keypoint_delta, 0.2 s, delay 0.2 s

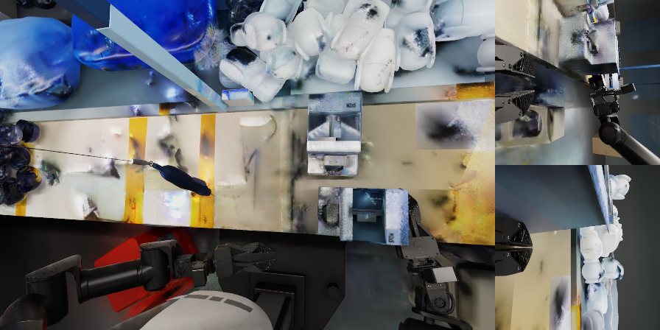R 186 822 -20, -16 23 96, 99 7 15, 0. L -153 821 -200, 97 22 11, 10 6 -99, 18. Camera 849, -27 96 7, 96 27 0

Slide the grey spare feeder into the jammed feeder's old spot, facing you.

R469496499505500501506500500 L500500500501500495500500504
